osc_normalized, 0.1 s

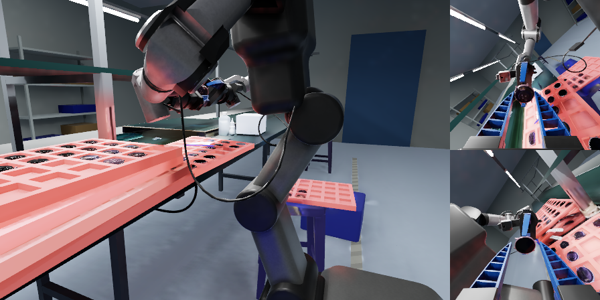R 242 -45 243, -3 100 4, 68 5 -73, 59. L 242 -20 243, -4 -100 4, -74 0 -67, 43. Camera -201 862 245, 36 -91 -21, -93 -37 0

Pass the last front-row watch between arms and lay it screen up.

[-0.003, 0.007, -0.001, -0.002, 0.002, 0.004, -0.18, 0.003, 0.000, -0.006, 0.006, -0.001, 0.001, 0.37]
